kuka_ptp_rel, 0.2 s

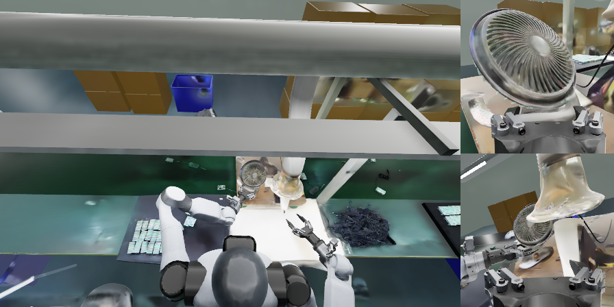R joints -116 63 84 124 58 -23 -53, 320 -336 148, 84 51 -17, 46 -84 -29, 90. L joints 156 70 -84 -102 -85 -28 -50, 569 -135 57, 80 -57 -19, -58 -82 0, 80. Camera -62 37 1155, 64 -2 -77, 0 -100 2

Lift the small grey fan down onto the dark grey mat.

R: PTP_REL {A1 0.33, A2 0.15, A3 -0.94, A4 0.35, A5 0.36, A6 -0.19, A7 0.46}
L: PTP_REL {A1 -0.52, A2 -1.10, A3 0.76, A4 -0.78, A5 0.54, A6 -0.07, A7 1.89}
L: GRIP(46.6)
